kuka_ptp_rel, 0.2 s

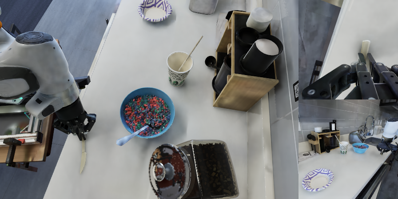R joints -37 -7 -7 -162 -63 164 102, 296 -269 15, 4 -37 -93, 100 6 2, 10. Camera 512 -469 651, 2 45 -90, 100 -7 -1

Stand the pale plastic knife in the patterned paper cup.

PTP_REL {A1 0.72, A2 -0.79, A3 -0.15, A4 -0.12, A5 3.00, A6 -0.45, A7 -2.16}
GRIP(0.2)
